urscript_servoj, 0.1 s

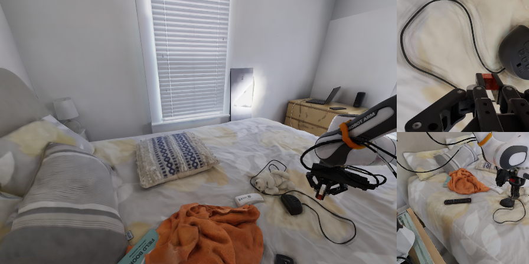R joints -14 37 -5 -108 5 147 34, 601 -201 97, 2 0 -100, 83 55 1, 15. Camera 281 422 600, 88 -28 -38, -32 -95 -2
servoj([-0.2387, 0.6533, -0.0910, -1.8908, 0.0839, 2.5574, 0.5960])
rq_move(211)

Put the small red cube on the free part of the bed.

servoj([-0.2926, 0.6610, -0.0984, -1.8499, 0.0850, 2.5054, 0.5344])
rq_move(254)
